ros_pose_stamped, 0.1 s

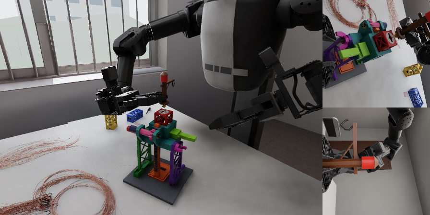R 370 1 288, -37 89 25, 92 39 0, 14. L 304 156 231, 36 -74 -57, -92 -18 -35, 30. Camera 712 435 479, -57 -73 -38, -79 61 1
right_pose: {position: {x: 0.3703, y: 0.0009, z: 0.2876}, orientation: {x: -0.340, y: -0.508, z: -0.438, w: 0.659}}
right_gripper: {position: 0.0138}
left_pose: {position: {x: 0.3043, y: 0.1560, z: 0.2313}, orientation: {x: 0.632, y: -0.621, z: 0.439, w: 0.153}}
left_gripper: {position: 0.0303}

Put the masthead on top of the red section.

right_pose: {position: {x: 0.3725, y: 0.0010, z: 0.2866}, orientation: {x: -0.340, y: -0.509, z: -0.439, w: 0.658}}
right_gripper: {position: 0.0000}
left_pose: {position: {x: 0.3043, y: 0.1563, z: 0.2311}, orientation: {x: 0.632, y: -0.621, z: 0.438, w: 0.152}}
left_gripper: {position: 0.0304}
